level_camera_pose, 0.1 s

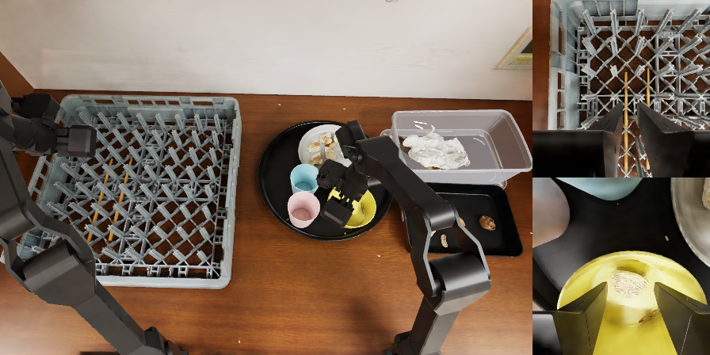R 192 767 309, -4 100 -1, 57 3 82, 45. L -438 605 376, 0 92 38, 100 1 -3, 13. Camera 805, -1 90 44, 100 1 0
R548692327496600499557503582045 L390651344500592538600501497013

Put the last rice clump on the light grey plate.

R548696327500600498555502583045 L390651344500592538600502497013
